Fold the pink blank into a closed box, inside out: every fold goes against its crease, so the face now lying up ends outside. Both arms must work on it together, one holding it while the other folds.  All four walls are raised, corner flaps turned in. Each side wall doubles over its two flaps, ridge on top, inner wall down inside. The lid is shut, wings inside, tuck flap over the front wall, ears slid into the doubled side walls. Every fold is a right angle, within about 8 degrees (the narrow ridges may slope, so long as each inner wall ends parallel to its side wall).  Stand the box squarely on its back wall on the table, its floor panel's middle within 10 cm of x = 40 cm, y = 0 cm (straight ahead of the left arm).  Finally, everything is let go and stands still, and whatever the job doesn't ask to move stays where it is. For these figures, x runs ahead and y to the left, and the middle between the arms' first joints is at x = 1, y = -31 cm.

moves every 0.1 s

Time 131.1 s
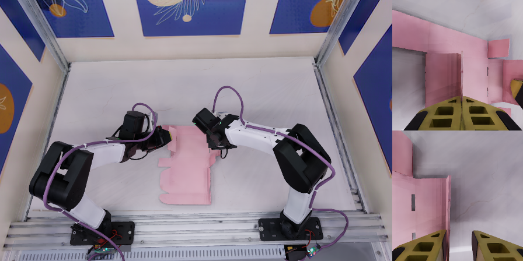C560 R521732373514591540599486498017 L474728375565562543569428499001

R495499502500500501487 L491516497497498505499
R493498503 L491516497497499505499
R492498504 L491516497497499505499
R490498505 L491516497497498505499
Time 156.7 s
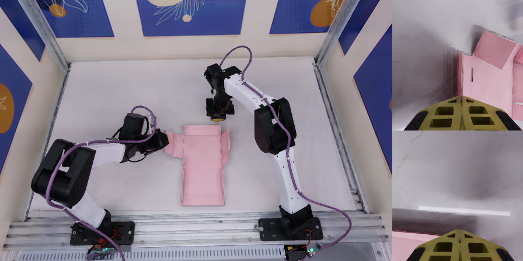C560 R516735397489599498599511501000 L470733375561567542574432502001

R494516503
R494516503
R494516502
R495515501
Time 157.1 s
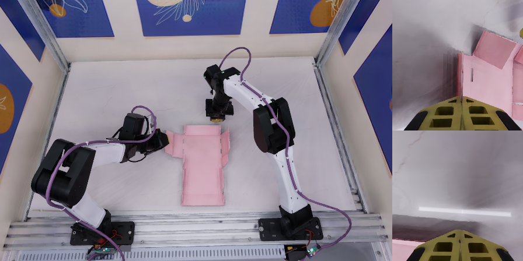C560 R515737398489599498599511500000 L470733375561567542574432502001

R496509500
R497503501
R499499501
hold
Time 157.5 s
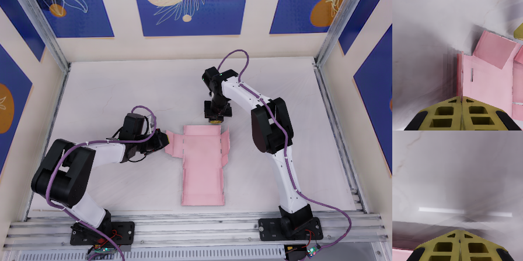C560 R514739398489599498599511500000 L470733375561567542574432502001

hold
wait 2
R500499496
R500500493
R500499493
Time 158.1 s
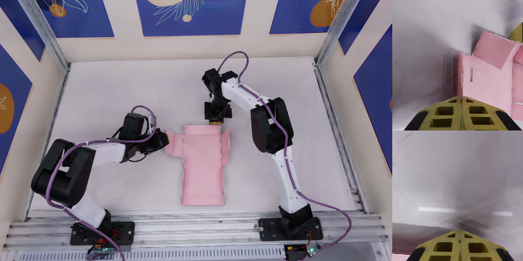C560 R515741397489599497599511499000 L471733375561567542573432502001

R499494497
R498486495
R498481492
R498480488
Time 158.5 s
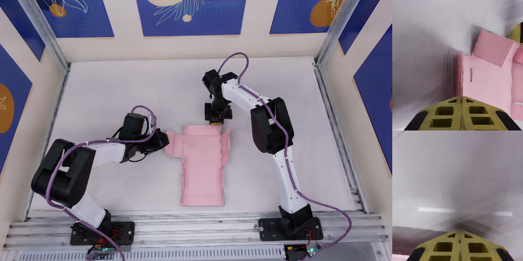C560 R515741397489599497599511499000 L471733375561567542573432502001

R498478485
R498477484
R498478486
R498481485 L498500501
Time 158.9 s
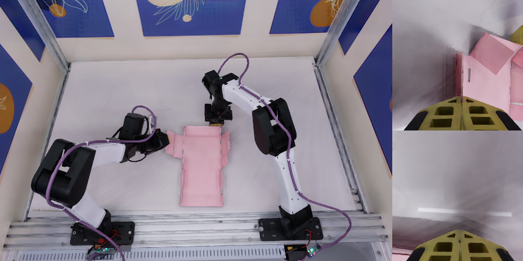C560 R515739395489599499599511499000 L471732374562567541573431501001

R499483484
R499483483
R499484481
R499485485
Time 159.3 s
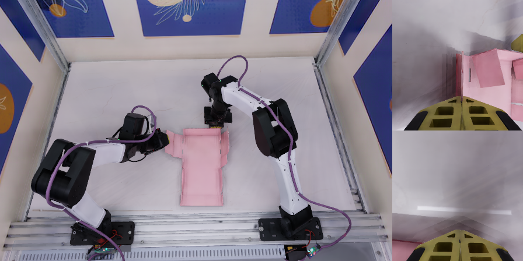C560 R514740391490599497600510500000 L471733375561567542574432502001

R500481492
R500477497502501502500
R500477498502501502500
R501477498502500502500
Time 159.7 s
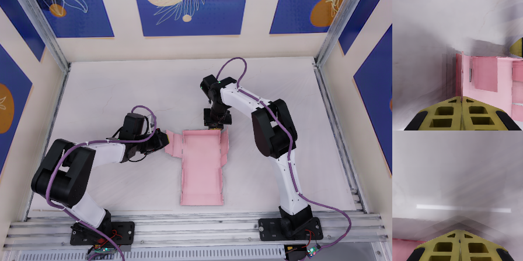C560 R514741390491599496600509499000 L470733375560567542574433502001

R500477498503500502500
R501479498
R501487496
R502498495
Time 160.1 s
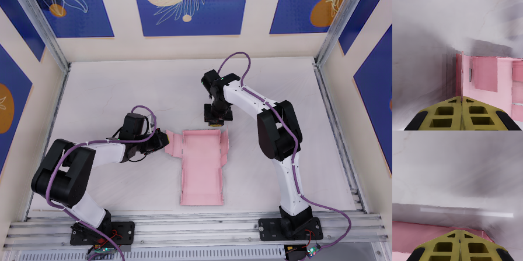C560 R514733391488599501599512500000 L470733375560567542574433502001

R502505495497500499500
R502506496497500499500
R500505498
R499505500
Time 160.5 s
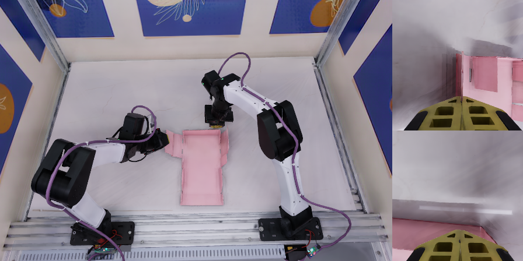C560 R514734390489599499599511500000 L470733375560567542574433502001

R499505500
R499504501
R499504501
R500504501
R500504501
R500504501
R500504501
R500502501
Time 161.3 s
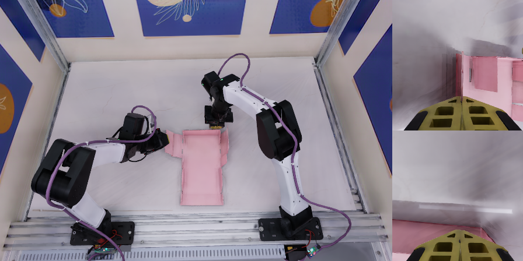C560 R514735389489599498599511499000 L470733375560567542574433502001

hold
R499499502
R499499502
R499498502
R499499501
R499499500
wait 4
R500482506505500498526
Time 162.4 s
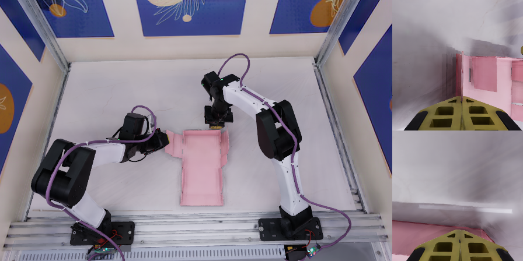C560 R514735389489599498599511499004 L471733375561567542574432502001

R500466511509500496526
R500447506512500495518
R503435498515500493500
R510445478514501492500
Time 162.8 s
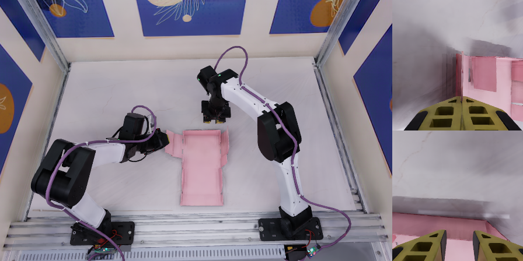C560 R512727391491599504600509501025 L471733375561567542573432502001

R513453466515501492500
R516467463514502493500
R514481465514502493500
R512489470515503494500
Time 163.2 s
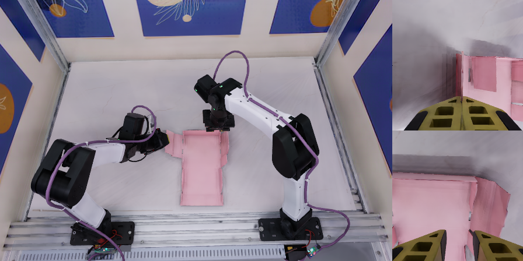C560 R515718374499599512600500503025 L471733375561567542573432502001

R509490474517503496500
R507490475518503497500
R506490477519503498500
R505492480519504499500
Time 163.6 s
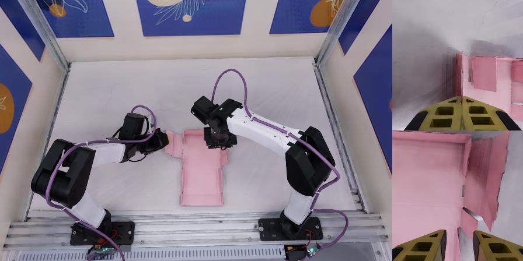C560 R517719361505598520600494505025 L471733375561567542573432502001

R504492490516504500500
R504493496515504500500
R503494499515504501500
R504496496514503500500
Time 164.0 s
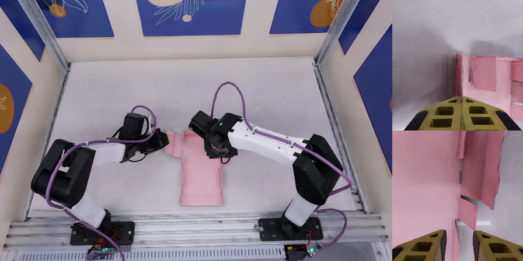C560 R518721355508596526600491503025 L471733375561567542573432502001

R503495496513503501500
R502493500512503501500
R503493502512503502500
R503493502511502502500
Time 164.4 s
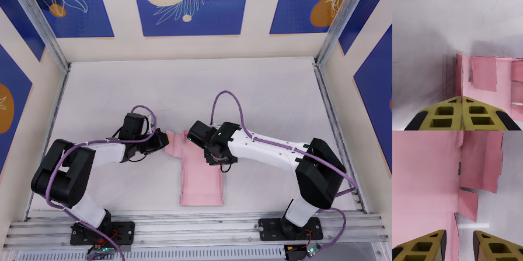C560 R518722351509595529599490503025 L471733375561567542573432502001

R503493502511502502500
R502493502511502501500
R502493503511502501500
R502492505510502502500
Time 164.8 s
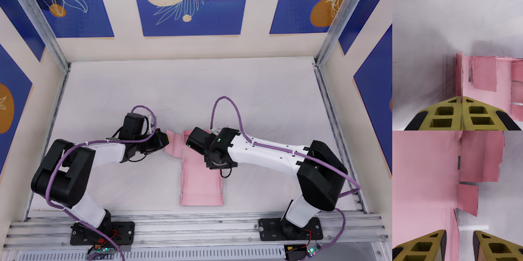C560 R518723349510594532599489502025 L471733375561567542573432502001

R503491508509502502500
R503489509509502503500
R502490509508501502500
R503490509508501502500
